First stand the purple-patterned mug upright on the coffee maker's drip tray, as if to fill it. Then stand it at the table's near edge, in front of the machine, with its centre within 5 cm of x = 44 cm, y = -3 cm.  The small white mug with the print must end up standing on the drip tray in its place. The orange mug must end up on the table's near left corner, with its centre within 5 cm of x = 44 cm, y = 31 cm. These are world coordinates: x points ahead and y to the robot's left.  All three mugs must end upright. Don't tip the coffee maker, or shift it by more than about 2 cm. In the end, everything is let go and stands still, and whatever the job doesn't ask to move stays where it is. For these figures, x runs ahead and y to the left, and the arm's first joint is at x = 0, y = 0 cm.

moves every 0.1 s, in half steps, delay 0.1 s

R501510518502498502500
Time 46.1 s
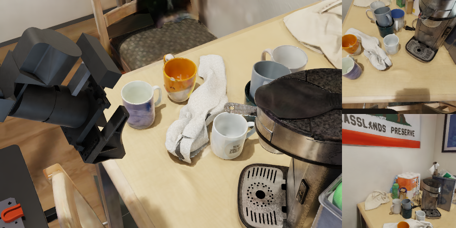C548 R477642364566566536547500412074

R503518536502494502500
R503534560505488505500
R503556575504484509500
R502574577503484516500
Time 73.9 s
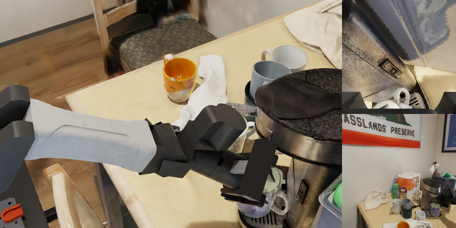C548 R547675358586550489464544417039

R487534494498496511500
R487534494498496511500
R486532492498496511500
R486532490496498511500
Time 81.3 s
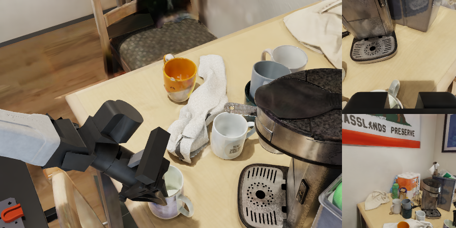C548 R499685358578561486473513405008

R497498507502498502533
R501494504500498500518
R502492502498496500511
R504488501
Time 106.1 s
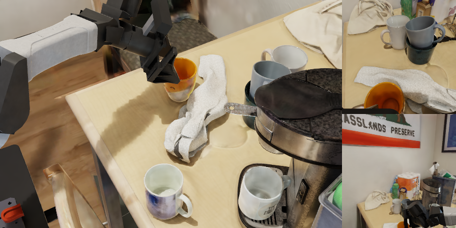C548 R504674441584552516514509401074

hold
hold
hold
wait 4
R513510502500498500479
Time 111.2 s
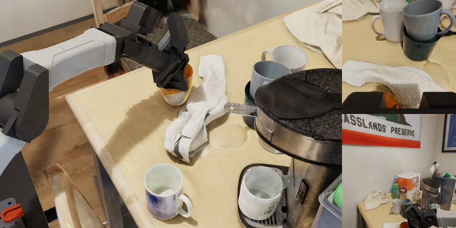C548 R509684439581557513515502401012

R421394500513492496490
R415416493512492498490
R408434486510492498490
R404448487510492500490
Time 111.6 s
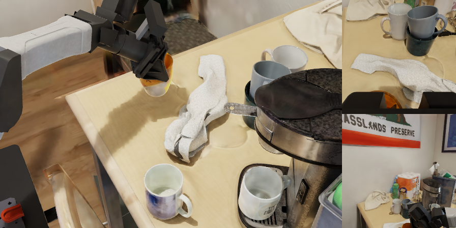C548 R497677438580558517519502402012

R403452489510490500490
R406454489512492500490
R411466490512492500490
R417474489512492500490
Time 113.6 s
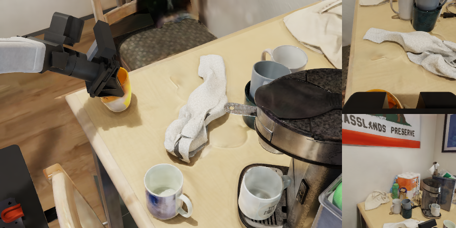C548 R471685434579556524526505404009

R475506494499494506491
R475506494499494506491
R477504496499494506491
R480502502501494504491
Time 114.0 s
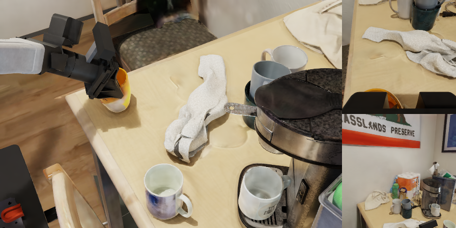C548 R471686433579557524526505404009

R486500503501494504491
R491500504
R496500503
hold
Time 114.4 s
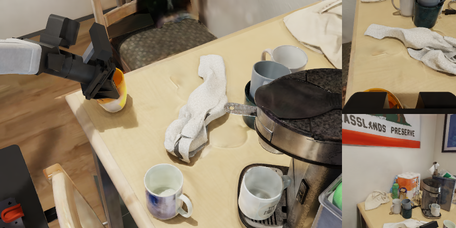C548 R468686433577558526528505404009

hold
hold
hold
R502496500500500500514
R502494500500500500511
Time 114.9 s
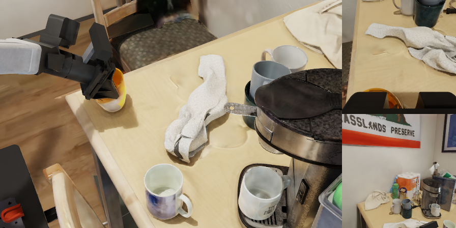C548 R468686433577559526529506404009

R502494500500500500533
R504494499500502498518
R506494497500504498511
R508494497
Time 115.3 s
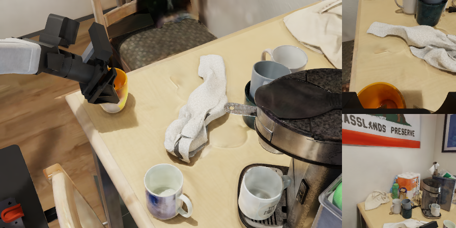C548 R467686433575560528530506405043

R508492499
R508492501
R508492501
R508474499
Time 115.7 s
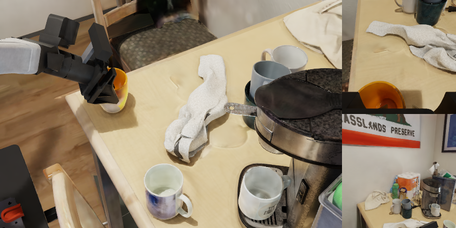C548 R467686433575560527529506405042

R506458497
R500424498
R496396501505500495500
R488392502509500494512
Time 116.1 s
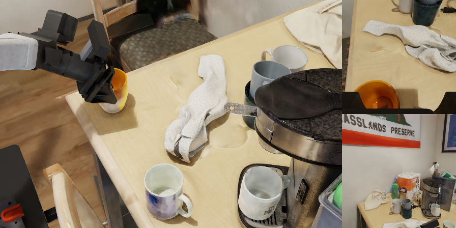C548 R466680429575562523528502404042

R478402504511500494512
R469434499508500497521
R469460498504500497514
R473476499504502499507
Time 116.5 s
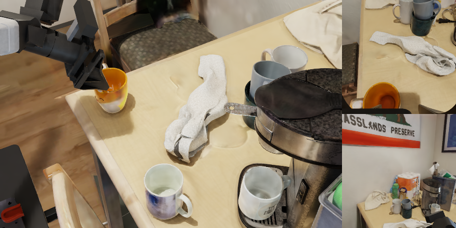C548 R462668429576559526529504404067

R479482498
R485482497
R487486496
R485490495
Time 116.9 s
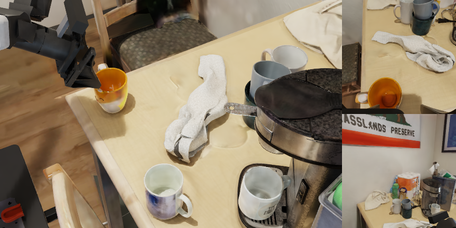C548 R458665428576559526529506404069

R485494495
R482496493
R488500492
R493504493
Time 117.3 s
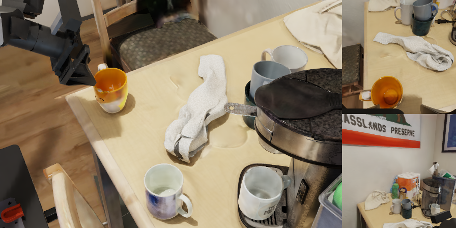C548 R456663428576558527529507404069

R497508492
R497510492
R497510492
R497510492
R497510494
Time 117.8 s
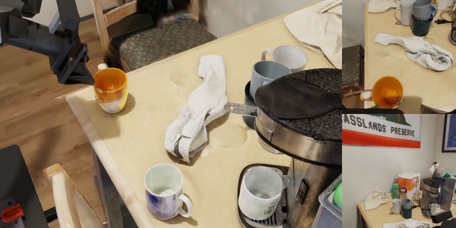C548 R456663428577558527528507404069

R499508496
R500504498
hold
hold
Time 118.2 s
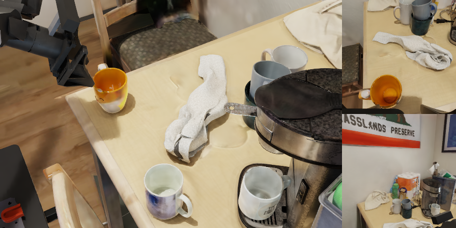C548 R456664427577559526528506404069

hold
hold
hold
hold
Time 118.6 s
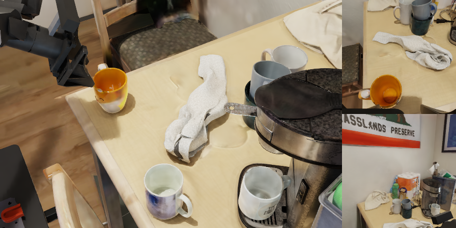C548 R456664427577559526528506404069

hold
hold
hold
hold
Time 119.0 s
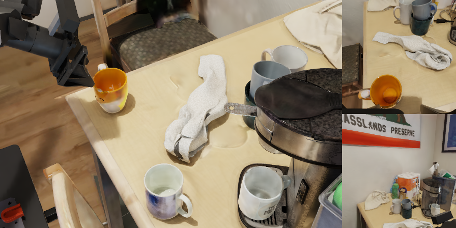C548 R456664427577559526528506404069

hold
hold
hold
hold
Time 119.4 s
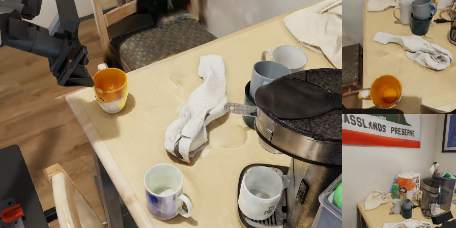C548 R456664427577559526528506404069

done
